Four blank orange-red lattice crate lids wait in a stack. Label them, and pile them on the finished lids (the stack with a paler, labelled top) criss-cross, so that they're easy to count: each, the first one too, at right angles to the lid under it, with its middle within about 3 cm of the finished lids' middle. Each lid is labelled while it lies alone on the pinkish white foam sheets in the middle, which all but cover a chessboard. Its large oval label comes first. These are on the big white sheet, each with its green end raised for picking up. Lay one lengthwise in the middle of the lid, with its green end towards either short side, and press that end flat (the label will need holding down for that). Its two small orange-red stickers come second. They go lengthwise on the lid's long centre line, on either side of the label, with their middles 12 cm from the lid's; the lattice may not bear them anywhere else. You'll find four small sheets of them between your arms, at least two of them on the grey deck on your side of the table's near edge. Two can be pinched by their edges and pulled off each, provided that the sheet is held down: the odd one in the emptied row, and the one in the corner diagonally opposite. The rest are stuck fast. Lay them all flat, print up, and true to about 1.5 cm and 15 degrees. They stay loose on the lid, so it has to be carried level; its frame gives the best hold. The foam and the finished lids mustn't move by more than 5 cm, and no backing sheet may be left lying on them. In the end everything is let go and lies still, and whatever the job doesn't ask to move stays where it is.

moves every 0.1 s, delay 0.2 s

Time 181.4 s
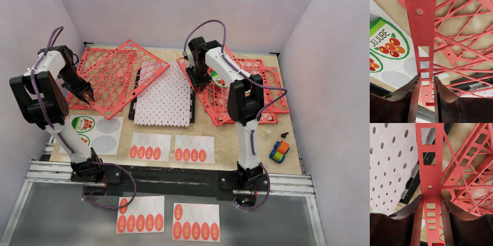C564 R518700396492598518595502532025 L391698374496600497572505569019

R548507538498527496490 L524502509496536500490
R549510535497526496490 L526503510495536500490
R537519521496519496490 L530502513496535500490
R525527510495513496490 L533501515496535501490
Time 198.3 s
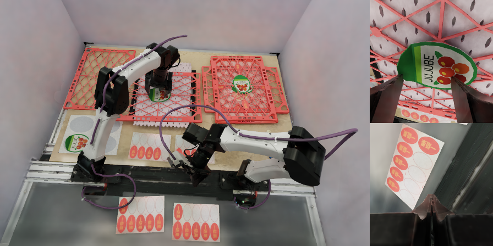C564 R502702281457564437462551577000 L462707391477596515597523502072

L506522510503503485500
L506520510503503487500
L506518510503503488500
L505516510503503491507
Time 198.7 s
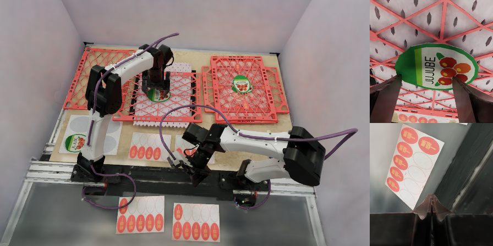C564 R502702281457564437462551577000 L461709391489598515599511502075

L504514509503503493507
L505510509503503496505
L507507510504503497500
L507496510504503501500
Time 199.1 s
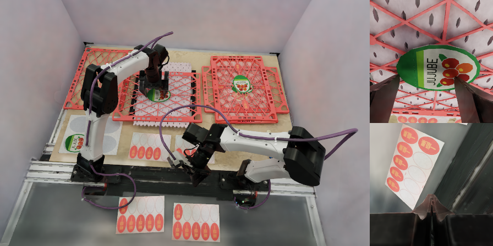C564 R502702281457564437462551577000 L460709391495599514600505502081

L507486510504502504500
L507474509504503504500
L504466503502503503500
L496469477498516504500
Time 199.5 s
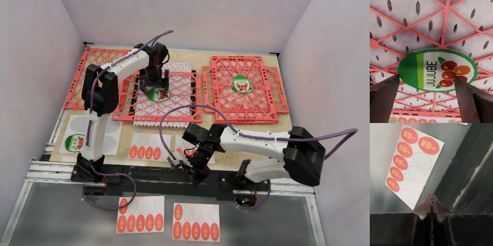C564 R502702281457564437462551577000 L461706394493598518600507502081

L488476455496529506500
L479486431494544509463
L477484422496555508463
L478483424499562505474
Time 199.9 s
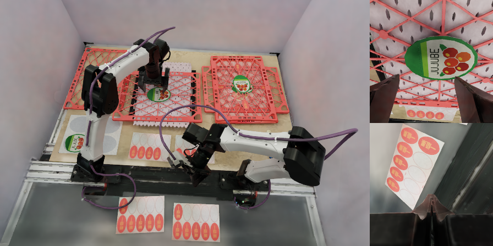C564 R502702281457564437462551577000 L457703384488599513598514485071

L480488430500564503500
L481494432499565503500
L483499431498566503500
L485501429497566502500
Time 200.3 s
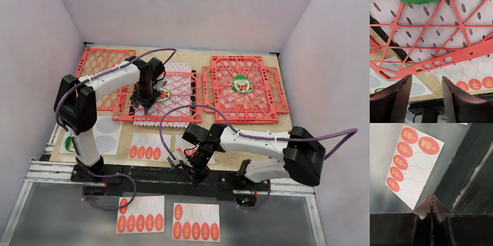C564 R502702281457564437462551577000 L447699359488598513574517435045

L487501427496566502500
L490502425495565501500
L492504422494564502500
L492505417492563503500
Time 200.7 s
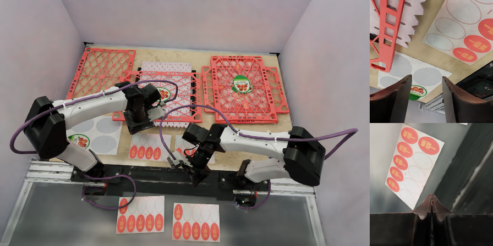C564 R502702281457564437462551577000 L442699333495598517513517402045

L491505414491561504500
R491499498 L491505413491559504500
R482499497 L491506412491557505500
R456498492 L491507412491555506500
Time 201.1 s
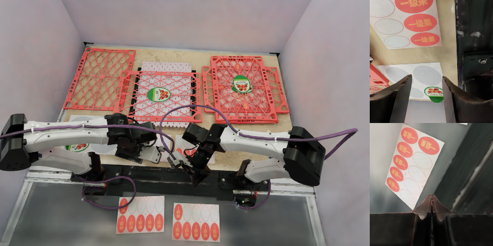C564 R502702280457564436462551577000 L442699310502599516456515411045

R434499490 L491507413491552506500
R413498488501502502500 L491507414492549506500
R402497488502504503500 L494506414492548505500
R398496488502505504500 L499512427491538502500
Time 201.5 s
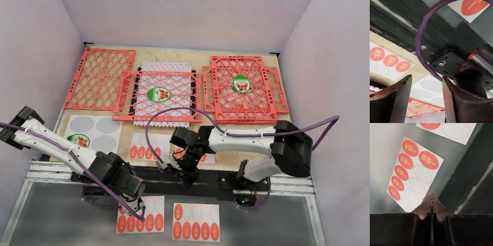C564 R488702276462564434461553575000 L439701284504599510410508457045

R398495487501505504500 L503520441490529501500
R416505490501505503500 L502522464491516501500
R435516493501505502500 L501520479493510501500
R465521497501504501500 L499514487494506501500
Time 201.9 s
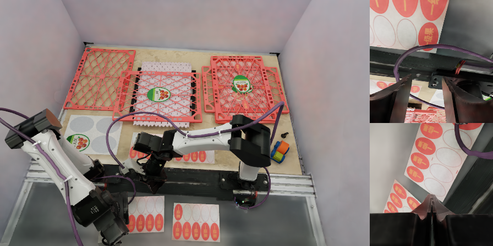C564 R454702273459564435460552576000 L439705265505600505401506488045

R482519499501503501500 L496510492495506502500
R490509501501503502500 L495507493496505503500
R491503501501502504500 L493506495497505503500
R494503501501501503500 L492506496497505504500
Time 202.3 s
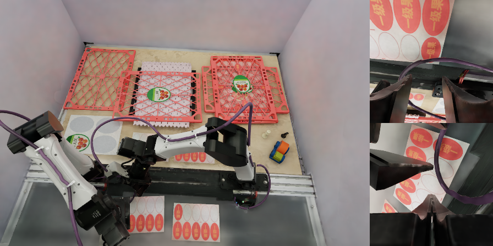C564 R449707272459565436463552577000 L440707264507600503401508489045

R495503500 L492506496498505504500
R497504500 L493505497498504504500
R497504500 L495502497498503502500
R497504500 L498501498
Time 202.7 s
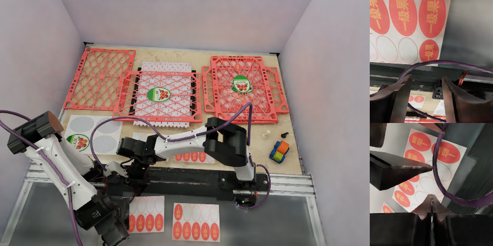C564 R448707273458564436462552577000 L439708263505600502400505492045

R499504500
R501504500
R503504500
R503503500
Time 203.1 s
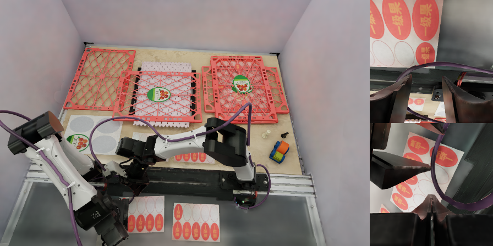C564 R447707273456564437462550578000 L438709263504600500400504494045

R503502500
hold
hold
hold
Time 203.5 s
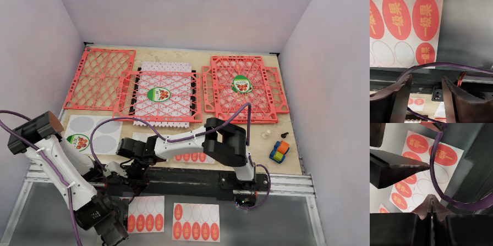C564 R447707273457564437462550578000 L438709262504600500400504494045

R497503494 L504513497499500498500
R493507488498500499500 L507527493497500497500
R492516487 L506531495498500498500
R491523489 L505527497
R492521495 L503520498500500499500
R493518499 L500516500500500500500
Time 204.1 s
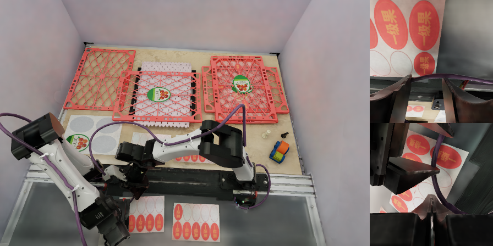C564 R447712269459565436463553577000 L438716263504600500400504494045

R494513501500500503500 L498515501
R495510502500500504500 L498514502
R497510502500500503500 L498512501501500500494
R499513503 L498512501501500500494
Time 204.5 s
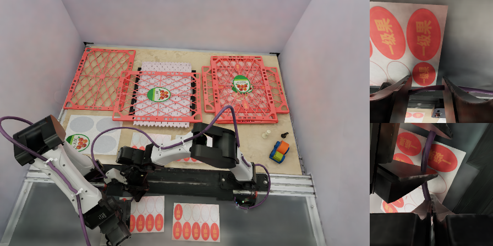C564 R446717269459564435463553576000 L438719263504600500400504494044

R498513503 L497512501501500501492
R498513503 L496512501500499502495
R499513503 L495511501500499503494
R499513503 L495511501500499503494
